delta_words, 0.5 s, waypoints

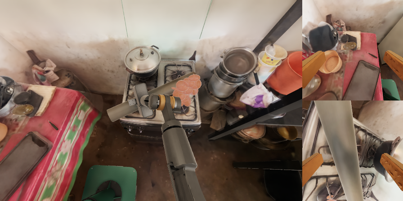R -79 597 296, -28 85 45, -25 -52 82, 72. L -906 403 74, 3 65 76, 100 1 -5, 72. Camera 867, -2 90 44, 100 2 0

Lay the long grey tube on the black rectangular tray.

R right 105 down 36 away 46 ccw 6 tipright 7 close 1 L right 0
